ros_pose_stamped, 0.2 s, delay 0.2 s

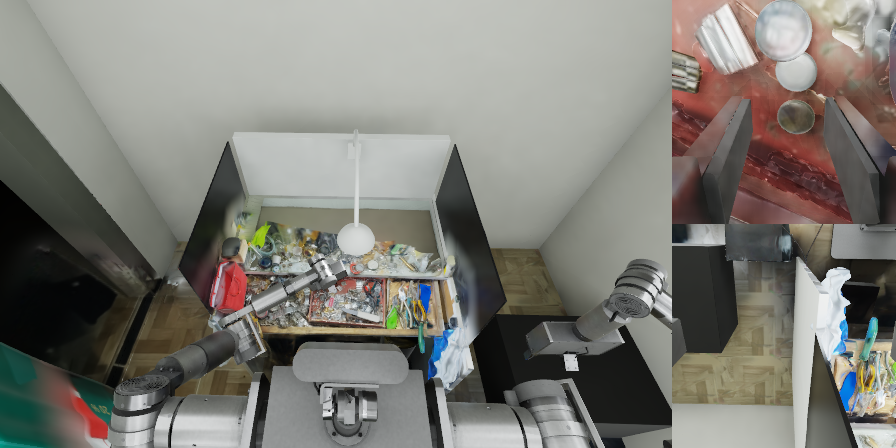R 183 -492 311, 2 0 -100, -1 100 0, 80. L 568 56 -47, 26 -13 -96, -36 91 -22, 28. Camera -96 13 1143, 63 2 -77, 3 -100 0
right_pose: {position: {x: 0.1835, y: -0.4916, z: 0.3109}, orientation: {x: -0.007, y: 1.000, z: -0.001, w: 0.010}}
right_gripper: {position: 0.0800}
left_pose: {position: {x: 0.5681, y: 0.0558, z: -0.0475}, orientation: {x: -0.196, y: 0.970, z: -0.091, w: 0.115}}
left_gripper: {position: 0.0277}

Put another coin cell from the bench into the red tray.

right_pose: {position: {x: 0.1821, y: -0.4919, z: 0.3088}, orientation: {x: -0.008, y: 1.000, z: -0.002, w: 0.010}}
right_gripper: {position: 0.0792}
left_pose: {position: {x: 0.5642, y: 0.0566, z: -0.0392}, orientation: {x: -0.197, y: 0.969, z: -0.094, w: 0.113}}
left_gripper: {position: 0.0263}
